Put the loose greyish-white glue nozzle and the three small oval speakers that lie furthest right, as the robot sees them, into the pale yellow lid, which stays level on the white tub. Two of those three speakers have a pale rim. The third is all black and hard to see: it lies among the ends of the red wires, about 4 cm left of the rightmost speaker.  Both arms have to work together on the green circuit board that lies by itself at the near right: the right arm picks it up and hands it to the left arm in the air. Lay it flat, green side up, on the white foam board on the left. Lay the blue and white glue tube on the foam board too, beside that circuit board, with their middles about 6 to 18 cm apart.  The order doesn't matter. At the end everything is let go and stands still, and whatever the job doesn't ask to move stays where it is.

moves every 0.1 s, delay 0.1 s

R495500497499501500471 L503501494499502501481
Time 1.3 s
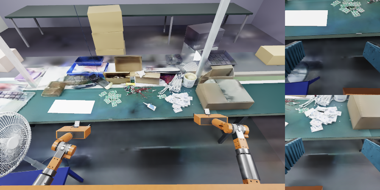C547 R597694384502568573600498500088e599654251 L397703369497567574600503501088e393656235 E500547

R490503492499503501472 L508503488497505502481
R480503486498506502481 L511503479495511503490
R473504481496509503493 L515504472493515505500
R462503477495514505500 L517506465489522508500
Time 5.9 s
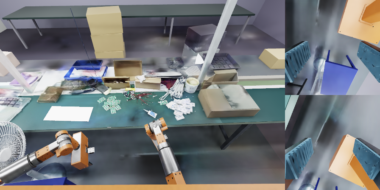C546 R532708344532594515543500410061e538635260 L425705326511599504526501403071e360636270 E500547

B519501500
B519501500
B519501500
B519501500
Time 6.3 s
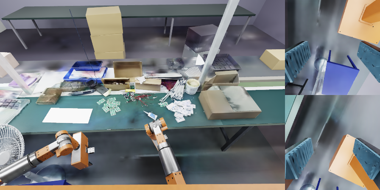C547 R529712337531594515545500411061e537639254 L423709317511599504528501404071e360640259 E500547

B519501500
B519501500
B519501500
B519502500
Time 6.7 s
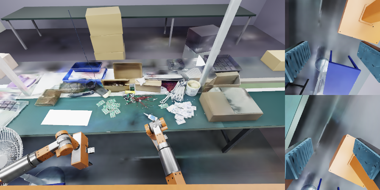C546 R529708343531594515545500411061e537636259 L423706323511599504528501404071e359637265 E500547

B519502500
B519502500
B519501500
B519501500
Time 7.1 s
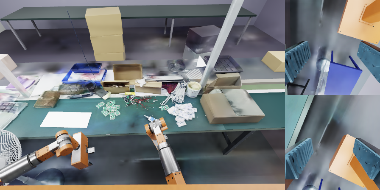C546 R530709343531594515545500410061e538637260 L424707323511599504528501404071e360637266 E500547

B519501500
B519501500
B518501500
B518501500
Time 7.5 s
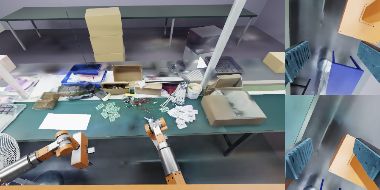C547 R530709341531594515544500410061e538636258 L424706322511599504528501404071e360637264 E500547

B518501500
B519501500
B519501500
B519502500
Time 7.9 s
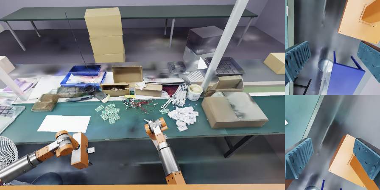C547 R534707342531594515545500411061e541634259 L427704322511599504528501404071e364635265 E500547

B519502500
B519502500
B519501500
B519501500
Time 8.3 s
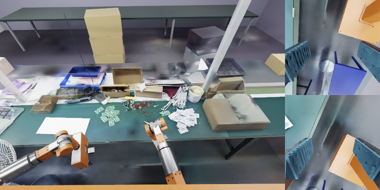C546 R528706341531594516546500411061e536633258 L422703320511599504529501404071e359634262 E500547

B519501500
B519501500
B519501500
B519501500
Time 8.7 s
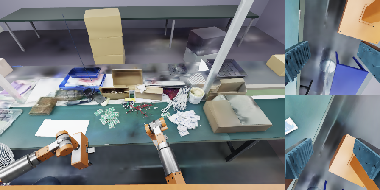C546 R529708341531594515545500411061e536635257 L423705321511599504528501404071e359636263 E500547

B519501500
B519501500
B519501500
B519502500
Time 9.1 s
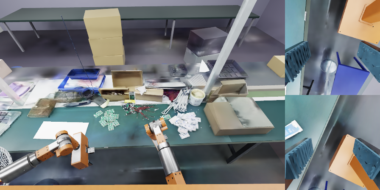C545 R536704344531594515544500410061e543632260 L429702325511599504527501404071e365632268 E500547

B518502500
B518502500
B518501500
B519501500
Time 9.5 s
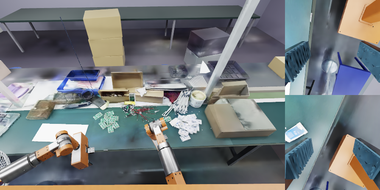C547 R530708339531594515545500411061e537635256 L423705319511599504528501404071e360636262 E500547

B519501500
B519501500
B519501500
B519501500
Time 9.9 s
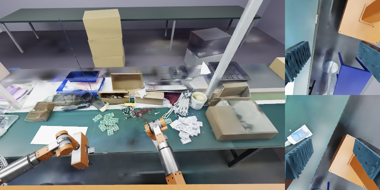C546 R532711339531594515544500410061e539639256 L425709320511599504528501404071e361640262 E500547

B519501500
B519501500
B519501500
B519502500
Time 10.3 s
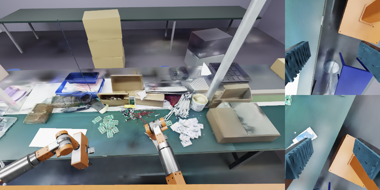C546 R530712345531594516546500411061e539639262 L424709323511599504529501404071e362640265 E500547

B519502500
B519502500
B519501500
B519501500
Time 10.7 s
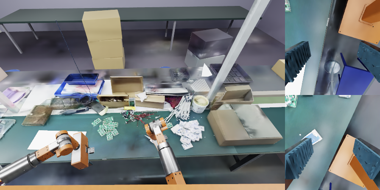C547 R530709339531594515544500410061e537636255 L424706320511599504527501404071e359637263 E500547

B518501500
B518501500
B518501500
B519501500
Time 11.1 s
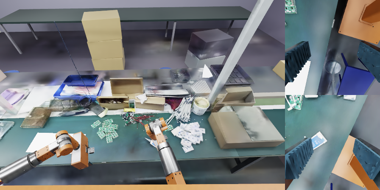C547 R527712339531594515544500410061e535639256 L421709320511599504528501404071e357640263 E500547

B519501500
B519501500
B519501500
B519501500
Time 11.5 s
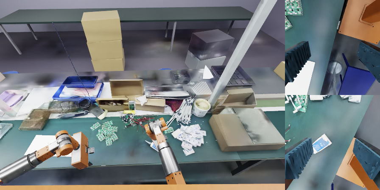C547 R531709341531594515545500411061e539636258 L425706320511599504528501404071e362637263 E500547

B519502500
B519502500
B519502500
B519501500
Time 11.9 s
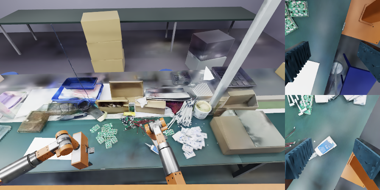C546 R526709341531594515544500410061e533637258 L420707322511599504527501404071e356637265 E500547

B519501500
B519501500
B519501500
B519501500
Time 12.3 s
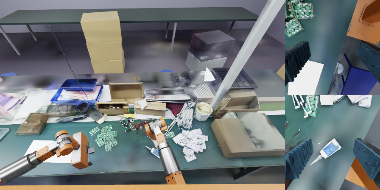C547 R528712339531594515545500411061e536639256 L422709319511599504529501404071e359640261 E500547

B518501500
B518501500
B518501500
B519501500
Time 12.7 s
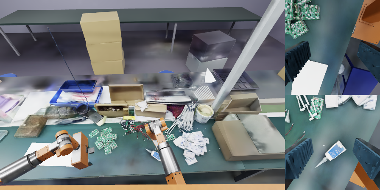C546 R527707340531594515545500410061e535634257 L421704320511599504528501404071e357635263 E500547

B519502500
B519502500
B519502500
B519501500
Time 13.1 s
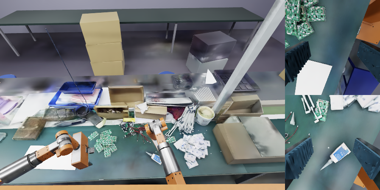C547 R528714340531594515545500411061e536642257 L422712320511599504528501404071e359643262 E500547

B519501500
B519501500
B519501500
B519501500
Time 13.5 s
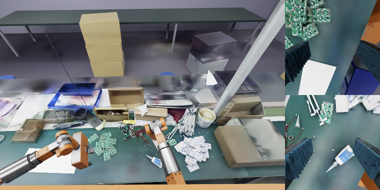C546 R532706340531594516546500411061e540633257 L426703320511599504529501404071e363634262 E500547

B519501500
B519501500
B519501500
B519501500
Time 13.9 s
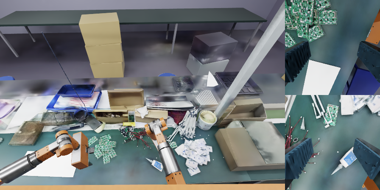C547 R527709341531594515545500411061e535636258 L421706321511599504528501404071e358637263 E500547

B519502500
B519502500
B519502500
B519501500
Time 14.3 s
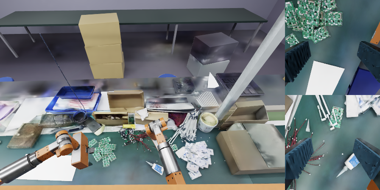C546 R532706342531594515545500410061e540633259 L426703322511599504528501404071e362634265 E500547

B518501500
B518501500
B518501500
B519501500
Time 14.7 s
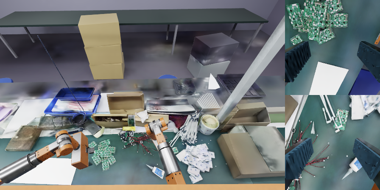C546 R536709339531594515545500411061e544636256 L430706319511599504528501404071e366637261 E500547

B519501500
B519501500
B519501500
B519501500
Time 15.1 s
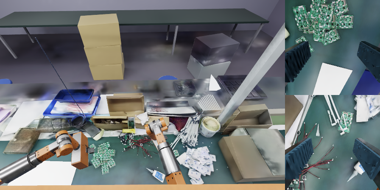C547 R528710340531594515544500410061e535637257 L422707321511599504527501404071e358638264 E500547

B519501500
B519502500
B519502500
B519502500
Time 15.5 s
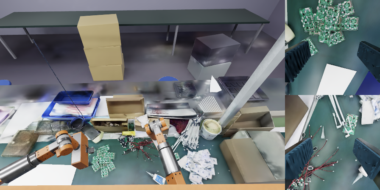C547 R531709341531594515545500411061e539636258 L425706321511599504528501404071e361637263 E500547

B519501500
B519501500
B519501500
B519501500
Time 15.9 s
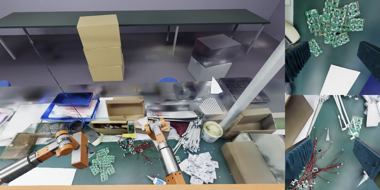C547 R529711345531594516546500411061e537639262 L423709324511599504529501404071e360640266 E500547

B518501500
B518501500
B518501500
B514501500
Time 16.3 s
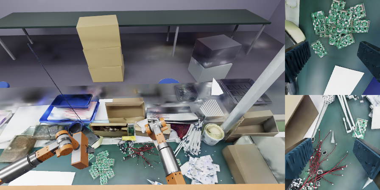C546 R530709342531594515544500410061e537636258 L423706323511599504527501404071e359637265 E500547

B509501500
hold
hold
hold
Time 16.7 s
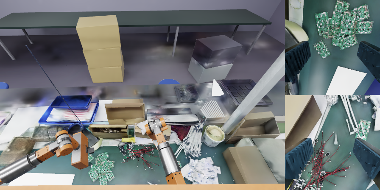C547 R527711338531594515544500410061e535638255 L421708318511599504528501404071e357639261 E500547

hold
R502505499501500499471
R503510498501500498471
R504520495502501496480
R505526495503502494492e512507503
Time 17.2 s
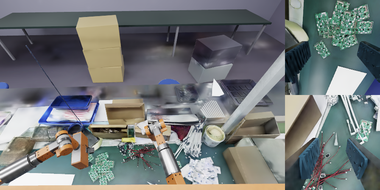C547 R528715338534592518544501410036e536639255 L421708318511599504528501404071e357639261 E500547

R505530495501501496500e514508507
R505531498
R503523498
R501515499
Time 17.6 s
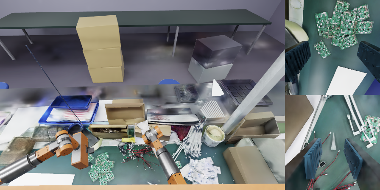C547 R530727335538591518543499410033e540641256 L421708318511599504528501404071e357639261 E500547

R500507500
hold
hold
hold
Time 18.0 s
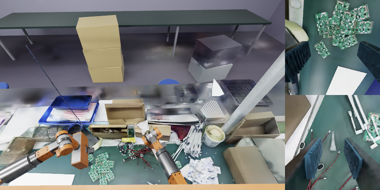C547 R530729336538591518543500410032e540641258 L421708318511599504528501404071e357639261 E500547

R500505500
R500510500
R501515500
R501519500
R501516500
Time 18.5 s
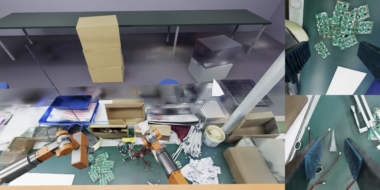C547 R530735336538591518543500410032e541641260 L421708318511599504528501404071e357639261 E500547

R501512500
R501507500
R501504500
R500503500
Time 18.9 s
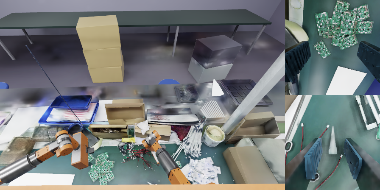C547 R530738336538591518543500410032e542641262 L421708318511599504528501404071e357639261 E500547

R500503500
Re505501504
Re505502503
hold
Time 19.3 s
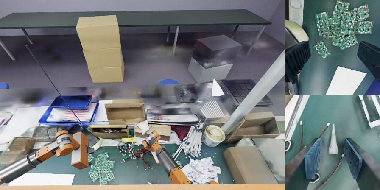C547 R530739336538591518543500410032e543641263 L421708318511599504528501404071e357639261 E500547

hold
hold
R500500500500500500468
R500500500500500500468
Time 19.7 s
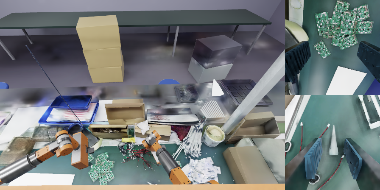C547 R530739336538591518543500410023e543641263 L421708318511599504528501404071e357639261 E500547

R500500500500500500477
R500500500500500500489
R500500500500500500489
R500500500500500500489
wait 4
R500494499 L506500498
R499487498 L512500496500502500500
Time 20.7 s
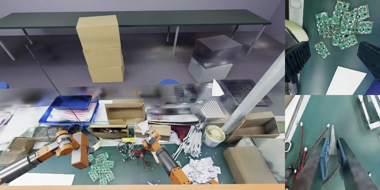C547 R530738336538591518543500410011e543641261 L422708318511599503528500404071e359640261 E500547

R499474497501499500490 L525501492500504499500
R499465495501497499490 L533501489500505500500
R504456495501496499490 L545501484500508500500
R510449495500496499490 L554500482500511499500e544521498
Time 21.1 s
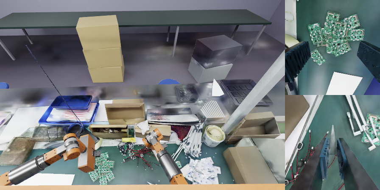C547 R531724334539590520546500411011e544644254 L435709313511599502520500402071e368644262 E500547

R524454501501495500490e516512483 L560500480500514499500e553522495
R536462506501495500490e525515489 L563501478500515499500
R553475511502494498490 L564501477500517499500
R560484515502493498490 L562500479500517500500e558513495
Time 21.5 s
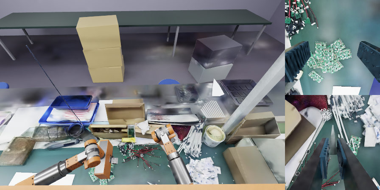C547 R544707337537590525554501416011e551648249 L461709304512599499497500400071e388651262 E500547

R565489516501493498490 L562500480500517500500e562512489
R564489517501494498490 L565501476499517499500
R565490517501494498490 L564500478500517499500
R565490517501494498490 L562499479500516499500e558499491
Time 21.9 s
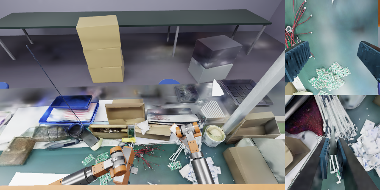C547 R575702345536589530563500422011e572653250 L491710296512599496473500404071e416653261 E500547

R565490516501494498490 L561500480500514499500e561498483
R565490517501495498490 L562501476499512499500
R561495517501496499490 L552509481499509500500
R556499517501497499490 L543517486500506500500e542492484
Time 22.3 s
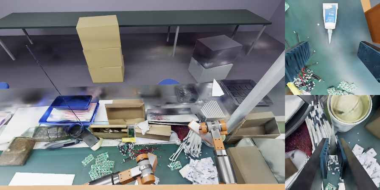C547 R600699352534588534569500428011e589655253 L516711288512599494456500410071e436651257 E500547

R544510515 L528526490500503500500e532496477
R532520514 L518531490
R519519510 L507526495
R510514506 L502517499e511499484
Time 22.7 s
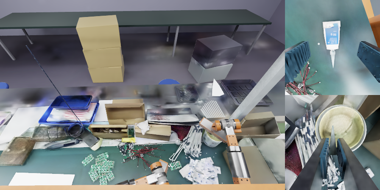C547 R614705358535587535570500429011e598654255 L523724285510599494453499412071e446649252 E500547

R504507503 L500508500e509500484
R501502500 L502502496
hold
hold
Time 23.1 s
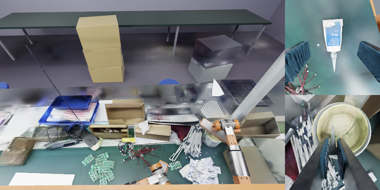C547 R615707359535587534570500429011e599654256 L524725286511599495453500412071e449649249 E500547

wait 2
R504503503 L501506499
R507507505 L502511499500499500500
R511512508 L502518499500497500500e511498486
R514516510 L503523499500496500500e514496484
R513516509 L503522494
